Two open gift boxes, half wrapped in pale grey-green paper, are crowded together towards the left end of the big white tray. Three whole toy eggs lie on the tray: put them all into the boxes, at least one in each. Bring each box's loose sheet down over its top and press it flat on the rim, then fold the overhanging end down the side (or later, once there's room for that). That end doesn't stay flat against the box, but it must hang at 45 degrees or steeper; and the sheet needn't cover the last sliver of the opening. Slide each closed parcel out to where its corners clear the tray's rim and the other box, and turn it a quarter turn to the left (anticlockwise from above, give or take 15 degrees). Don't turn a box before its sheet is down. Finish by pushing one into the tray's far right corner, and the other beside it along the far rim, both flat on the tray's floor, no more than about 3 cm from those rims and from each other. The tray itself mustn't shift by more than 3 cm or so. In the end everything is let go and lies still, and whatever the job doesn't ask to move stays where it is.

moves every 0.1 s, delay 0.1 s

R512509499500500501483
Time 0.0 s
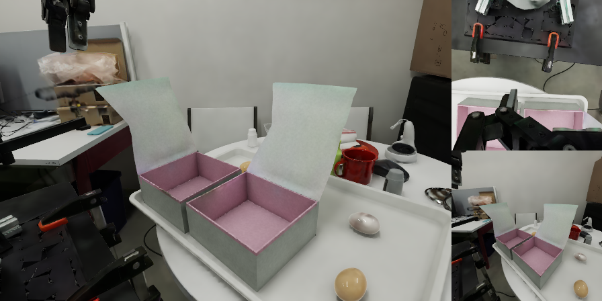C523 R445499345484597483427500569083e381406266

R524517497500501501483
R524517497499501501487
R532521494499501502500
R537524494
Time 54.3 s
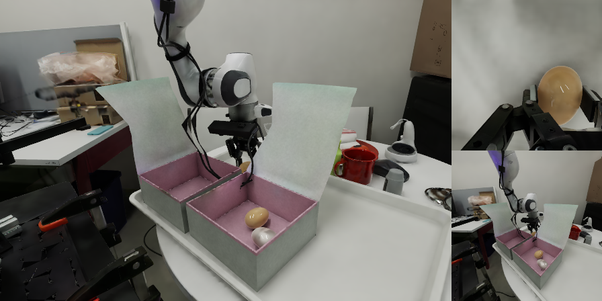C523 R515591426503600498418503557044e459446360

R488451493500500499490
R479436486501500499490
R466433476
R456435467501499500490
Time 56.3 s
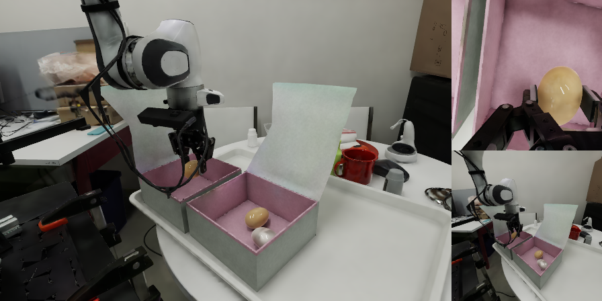C523 R478574394499600498417500556044e444414345

R495529505502502499490
R498525508503502498490
R501522511503502498490
R502520512503502498490
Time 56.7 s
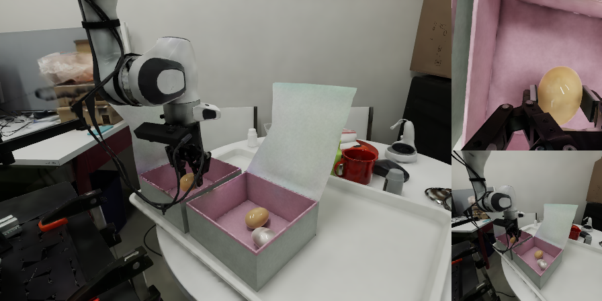C523 R475581392498600497417500556044e446418349

R502519512503502498490
R503518513503502498490
R503518514502502499490
R503518514502502499490
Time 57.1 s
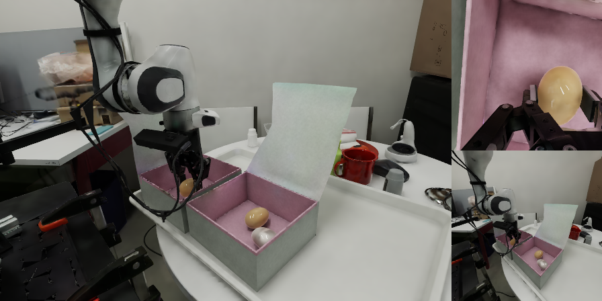C523 R475585391499600498417500556044e447421351

R503518514503502499490
R503515514503502498490
R504513514503503498490
R504510513503503498490
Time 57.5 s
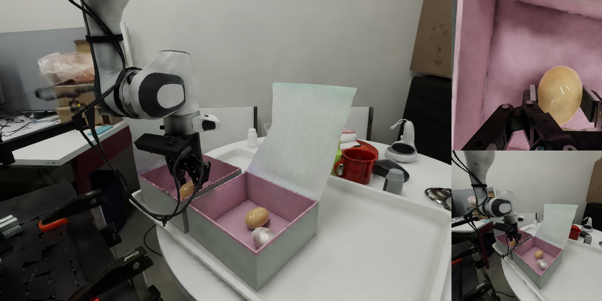C523 R474587391498600498417500556044e448423352

R504508514503502499490
R504507513502502499490
R504507513502502499490
R503507511502502499490
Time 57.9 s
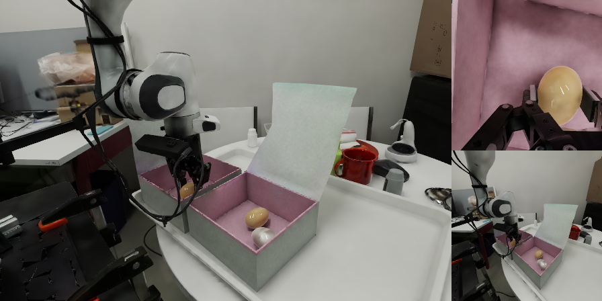C523 R475588392499600498417500557044e448424353

R502506507
R501504504
R500502501
hold
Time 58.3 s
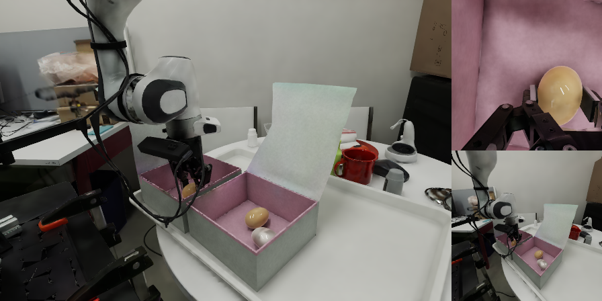C523 R475590394499600500418500558044e449426354

hold
hold
R500498499500500500522
R500498499500500500522
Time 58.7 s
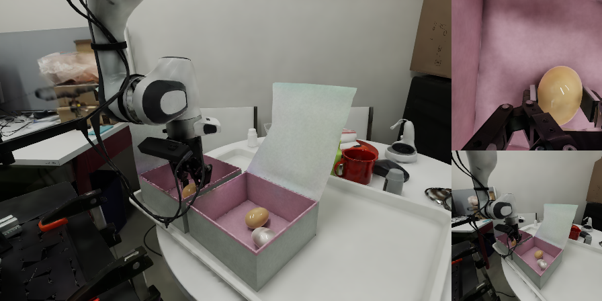C523 R475590395500600500418500558044e449426354

R500498499500500500522
R500498499500500500515
R500498499500500500506
hold
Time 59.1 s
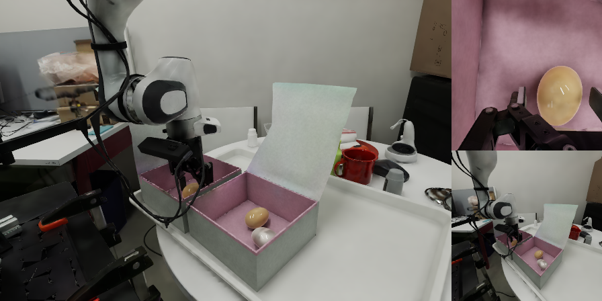C523 R475590395500600500419500558066e449426354

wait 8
R502484501
R504470503
R514454514498499501500
R523443521496499502500
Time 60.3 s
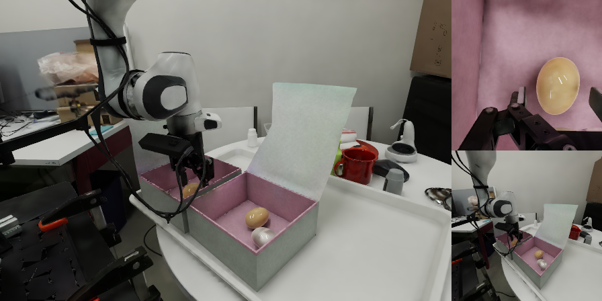C523 R477586396500600501419500558066e448423352

R529448527495499502500
R533457529496498502500
R533469528495498503500
R525485519496497502500
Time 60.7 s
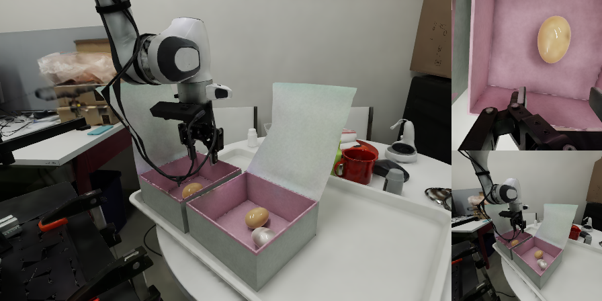C523 R484570405499600499419500559066e445416346

R526490521496497503500
R527492524495496503500
R531492530495496503500
R526497527496496502500
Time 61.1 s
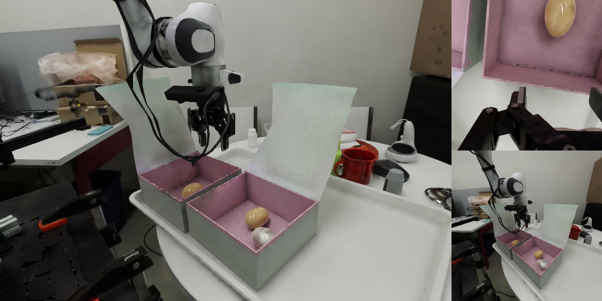C523 R492563410498600497419500559066e446415345

R528499529496496503500
R530501530495496503500
R535499533495496503500
R529502529496496503500
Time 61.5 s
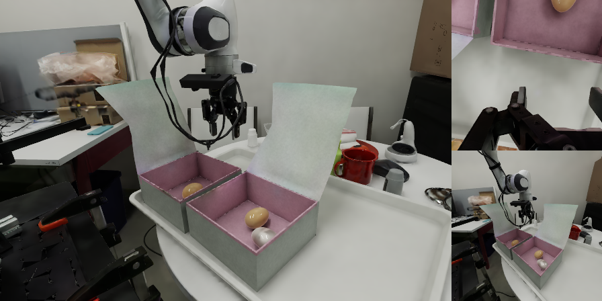C523 R500558417497600495419500558066e448418347

R531501528496496503500
R533500528496496503500
R537497531496496503500
R530500527497496502500
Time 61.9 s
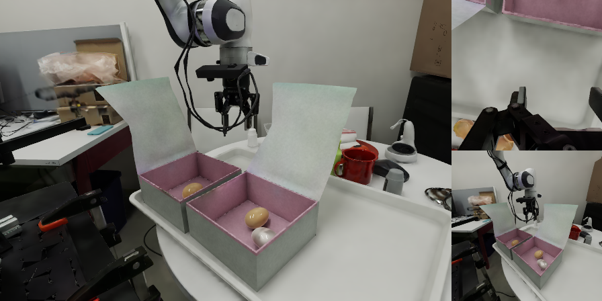C523 R509554424495600493418500558066e451423350

R532499523497496502500
R535497519497496502500
R540493518497495502500
R533497516497496501500
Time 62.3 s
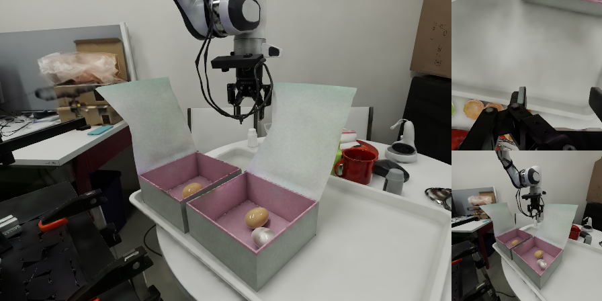C523 R519550429495599491418501557066e455428352

R534496508498497501500
R535496502498498500500
R539494497498499500500
R531496497
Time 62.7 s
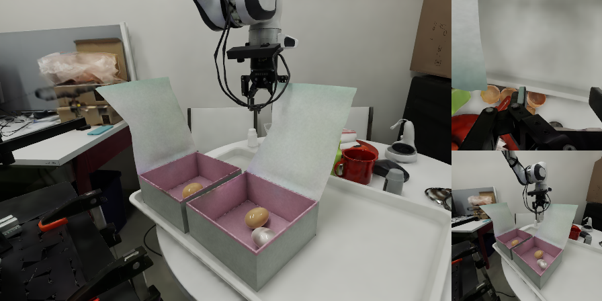C523 R529545429495600491418501558066e459432352

R529497492498500501500
R529499487498501501500
R531498482498502501500
R524501486
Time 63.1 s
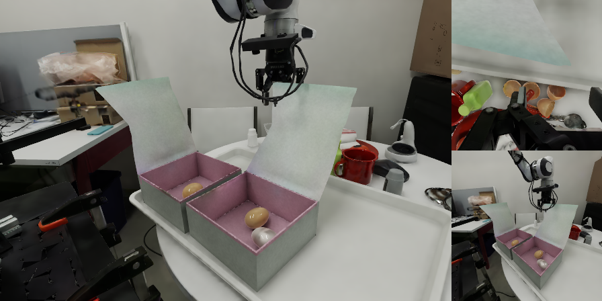C523 R539541424496600491421502561066e462433350

R522502482498502502500
R520503478498503503500
R522502473498504503500
R516503480499503503500
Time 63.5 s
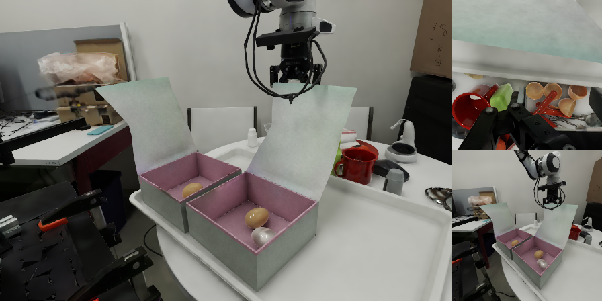C523 R548539415496599490424503565066e464433347

R515502478500503504500
R512501477500503505500
R510500477500503505500
R509500479500503505500
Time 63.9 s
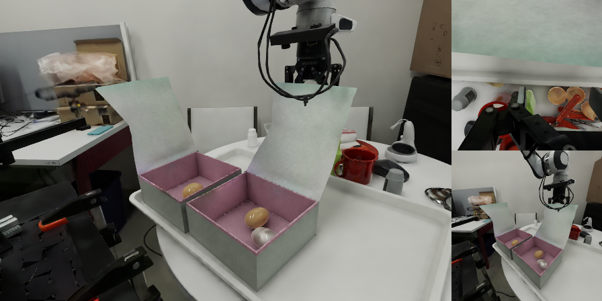C523 R555538406495599489429504570066e467433344

R503500489501501505500
R500501493501500505500
R498501495501500505500
R498501496501500505500
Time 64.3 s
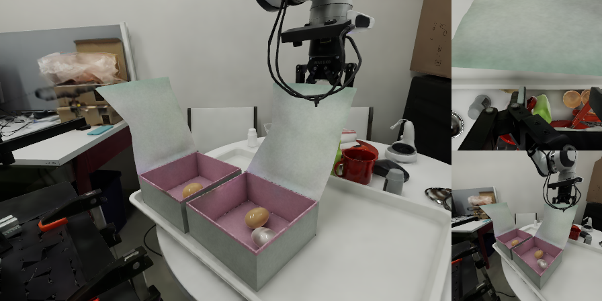C523 R559538399493599489432503573066e469433341

R498501496501500505500
R498501497501499504500
R498501498501499504500
R498501499501499504500
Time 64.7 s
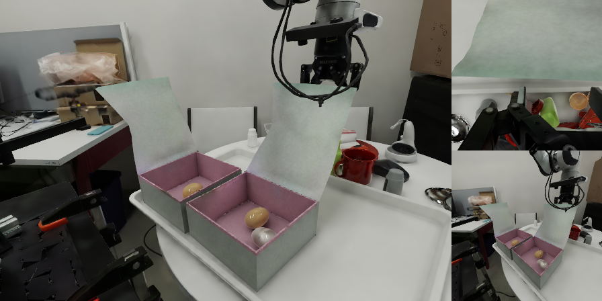C523 R560537395492599489434503575066e470433340

R497502499501499504500
R496502501501498504500
R495502504501498504500
R494502506501498504500
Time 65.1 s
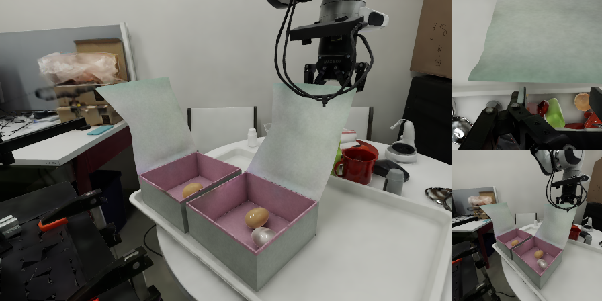C523 R562537393492599489435503576066e470432339

R494502507502498504500
R494502507502498504500
R494502507501497504500
R496502506501498503500
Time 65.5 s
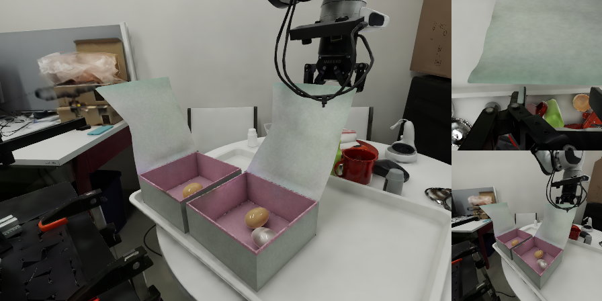C523 R561537393490599490434502576066e470433339

R498503505
R500504504
R501505503
R502504502
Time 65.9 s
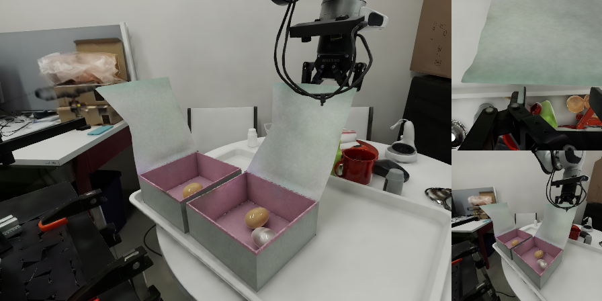C523 R560537394488599491433499575066e470433339

R502503502
hold
hold
hold
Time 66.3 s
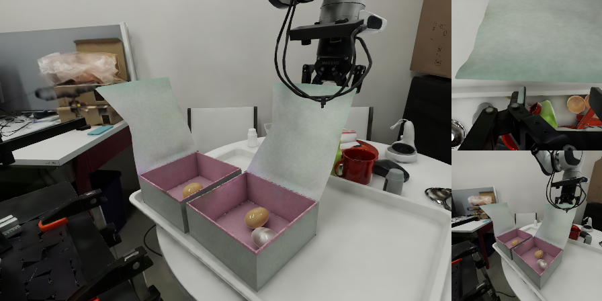C523 R560538395488599490433500574066e471434340

hold
hold
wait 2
R489493490500500500516
R479486481500500500516
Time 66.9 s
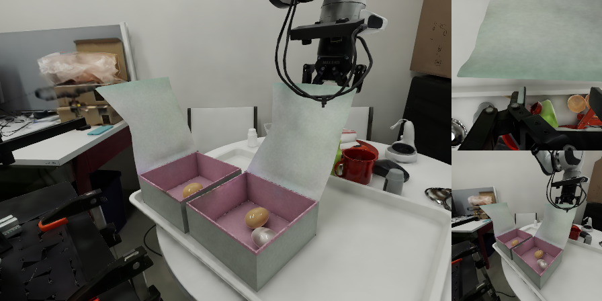C523 R560538395489599490433500574068e470433340

R469480472500500500514
R462474467
R459472464502499498500
R465478471502499497500
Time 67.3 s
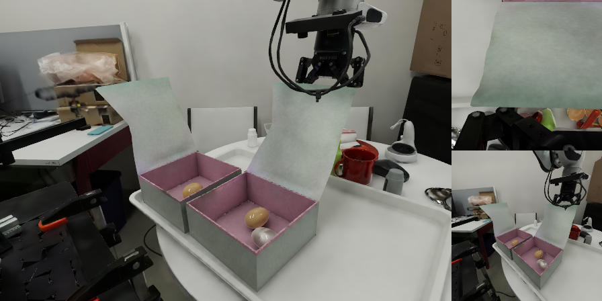C523 R555534389487599489434499575082e467427337

R462481469502499497500
R460484468502498496500
R456484464502498496500
R463487470501498496500
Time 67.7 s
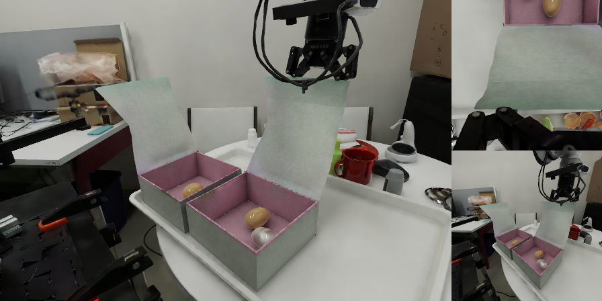C523 R547528382487599491435498576082e460416332

R462488468501498496500
R460490466501497495500
R457492462501497494500
R464493469501497495500
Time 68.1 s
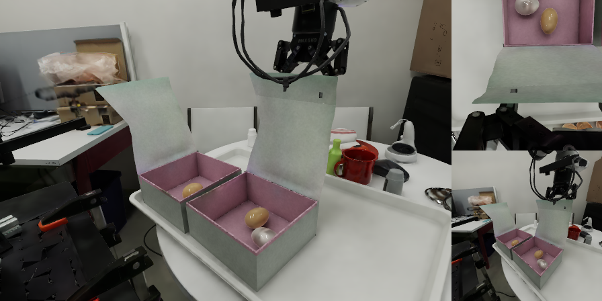C523 R539526375488599493436498576082e453408326

R461496468501497495500
R460499466501496494500
R457502462501496494500
R463501469501496495500
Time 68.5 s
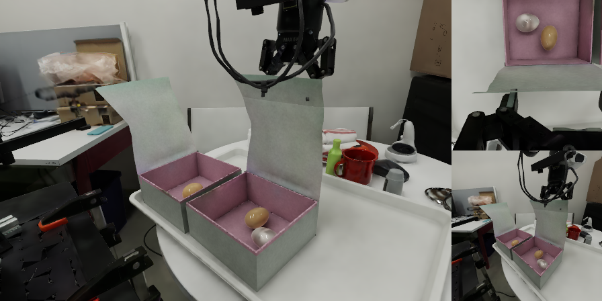C523 R530525367489599494436498577082e445402319

R462503469502496495500
R462506468502496494500
R459510464502497494500
R466508470501497494500
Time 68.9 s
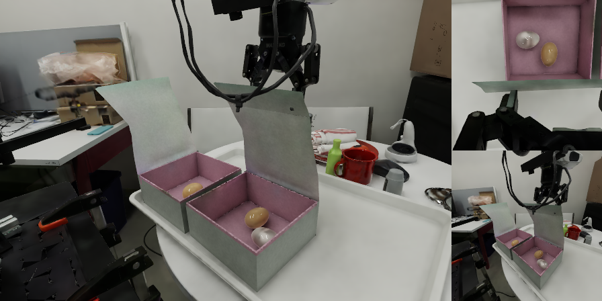C523 R521527359490599495436497577082e439398314

R465510471501496494500
R465514471501496494500
R462518468502496494500
R469514473502497495500
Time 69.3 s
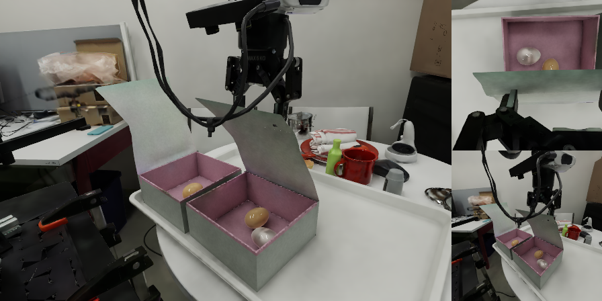C523 R513532352492600496436498576082e434396310

R470517473502497495500
R470520473502497494500
R468525471502496494500
R473520476501496495500
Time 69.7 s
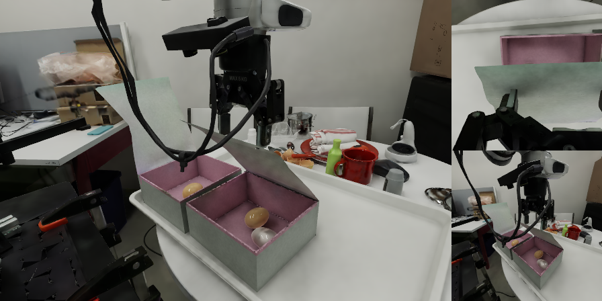C523 R506538346494600498436498577082e432395307

R474522477502496495500
R475526479502496495500
R474532477502496495500
R478526482501496496500
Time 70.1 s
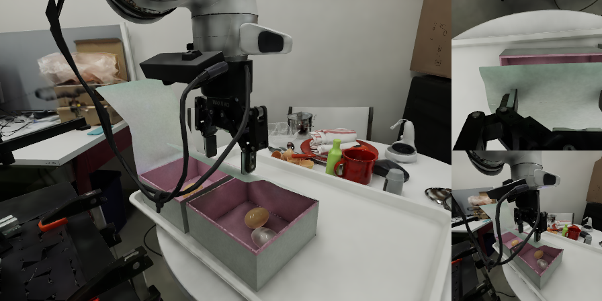C523 R500546340496600499436499577082e433395307

R480531484501496497500
R483536487501497497500
R484538487502497497500
R484544488501497498500
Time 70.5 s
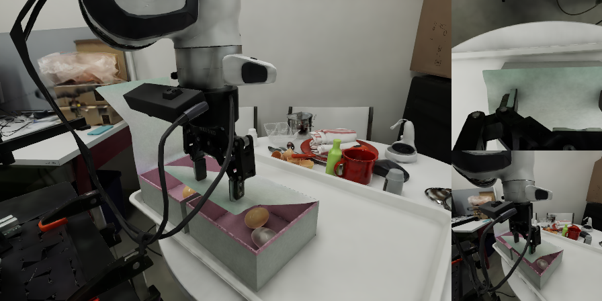C523 R495555336498600499435499576082e438397310

R486547491501497498500
R488540494501497498500
R491537497501497498500
R494532499501497498500
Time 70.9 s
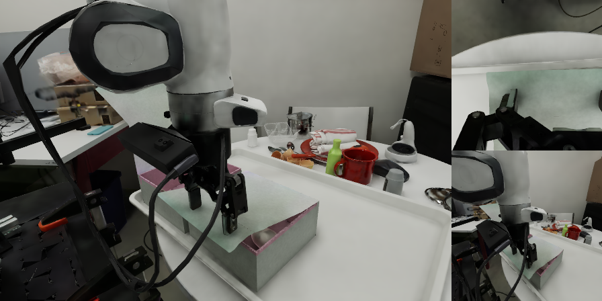C523 R492567333498600499435500576082e448403317

R497528502501498498500
R498522503502498498500
R499518505502498498500
R499515505502498498500
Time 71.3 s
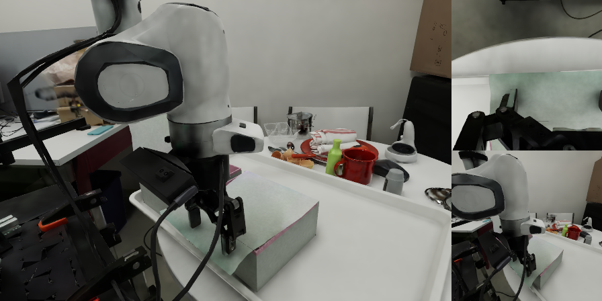C523 R492576332498600498435500576082e457409320

R499512505502498498500
R499510506502498498500
R499509506502498498500
R499509506502498498500
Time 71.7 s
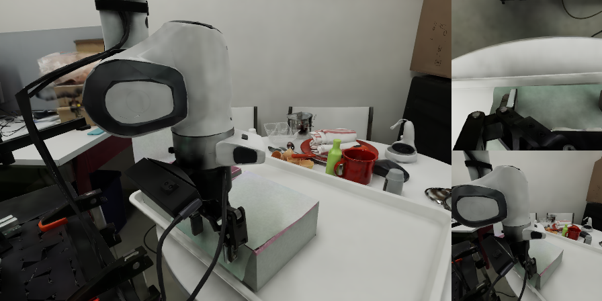C523 R492580332498600498435501576082e461412322

R498508506503498498500
R498505506503498498500
R497502506503498498500
R497500505503498498500
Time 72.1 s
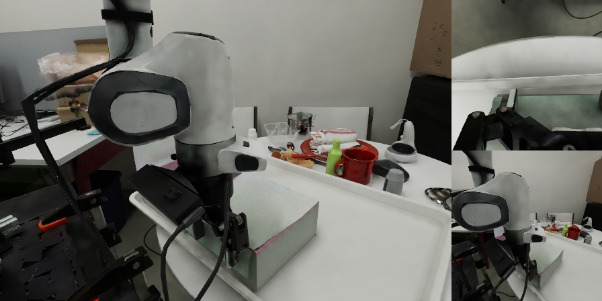C523 R493582332498600498435500576082e463415323

R497498506503498498500
R497497505502498498500
R497497505502498498500
R496497504502498499500
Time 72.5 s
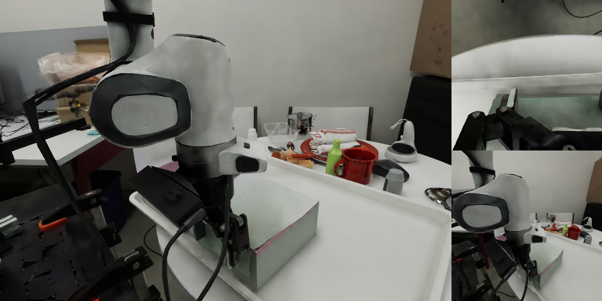C523 R493583333499600498435500576082e464415323

R496498502
R496498500
R497498499
R498498499
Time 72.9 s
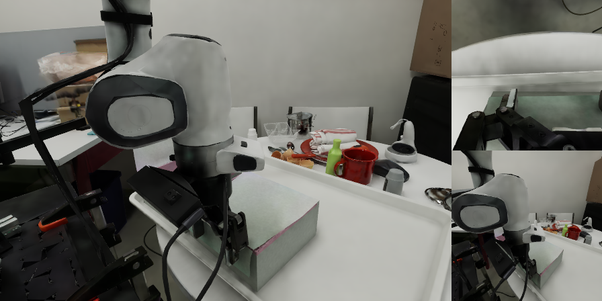C523 R493582334499600500434500575082e465415322

R499498499
R499498500
R500498500
R500498500
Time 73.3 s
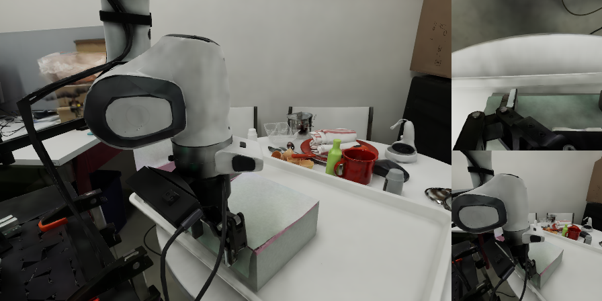C523 R492582334499600500434500575082e465415322

R500498500
R500498500
R500498500
R500498500
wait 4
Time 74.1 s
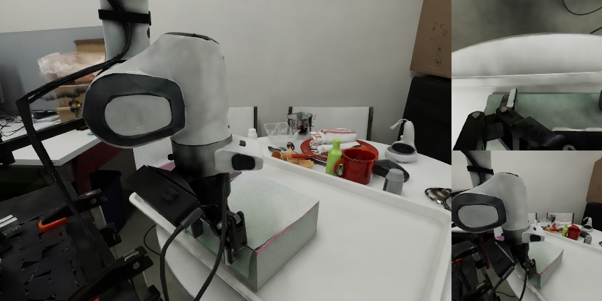C523 R492582334500600500434500575082e464415322

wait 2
R511500498500497500500
R522501495500494500500
R536501493500488500500
R547501490500483500500
R552502491500480500500
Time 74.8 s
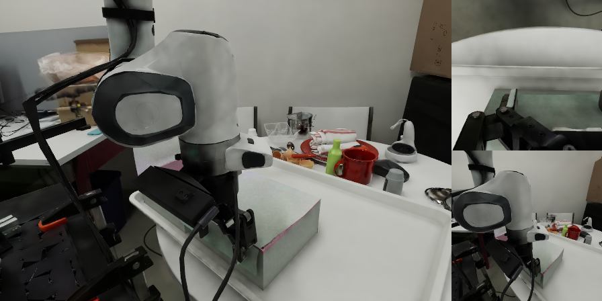C523 R497581333500600500428500569082e465415320

R554503493499479501500
R553506497499478501500
R553508501499477501500
R552511505500477501500
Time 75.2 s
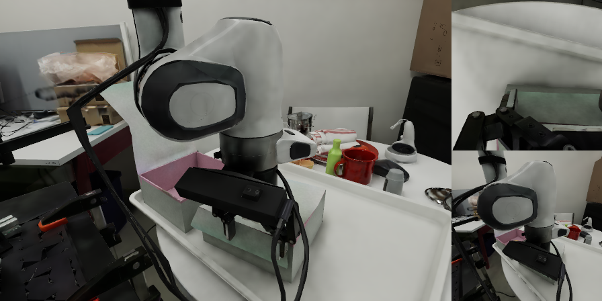C523 R512579331500600500414500551082e467415315

R551514509500477501500
R551515514500477501500
R550516518501477501500
R549517523501477502500
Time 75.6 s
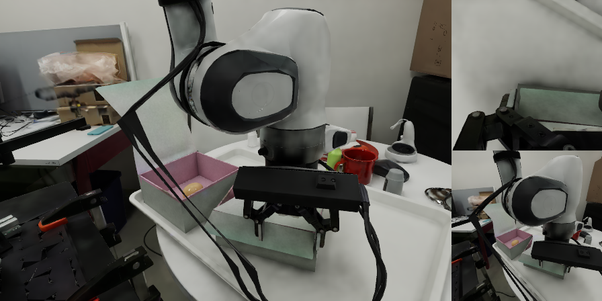C523 R526578331501600499404501529082e470418312

R548517525501477502500
R548517528501477502500
R547518531501477502500
R545518534501477502500
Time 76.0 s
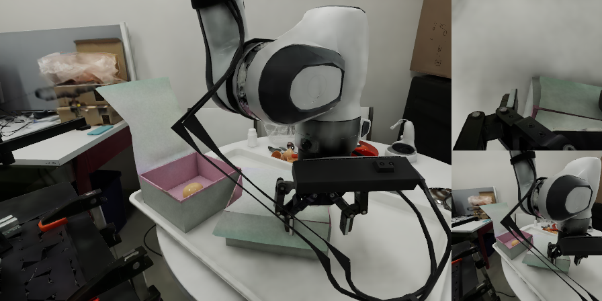C523 R539578336501600498400501505082e475422311

R544519536502478501500
R542519540502478501500
R540519542502478502500
R538519544502477502500
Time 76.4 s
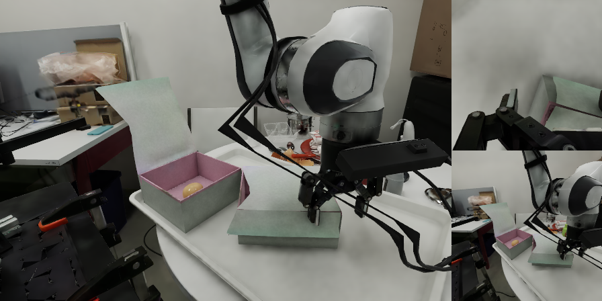C523 R551577344501600498402501482082e479428312

R536520547502477502500
R532520545502479502500
R528521544502481502500
R519521533502488501500
